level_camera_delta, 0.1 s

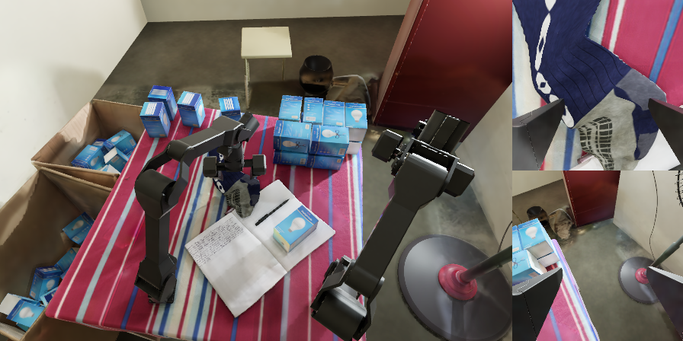R 357 564 415, 46 64 62, 80 1 -60, 86. L -83 815 535, -1 100 7, 100 1 4, 86. Camera 857, -2 82 57, 100 3 0

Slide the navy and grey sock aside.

R500500500500500500500 L500505500
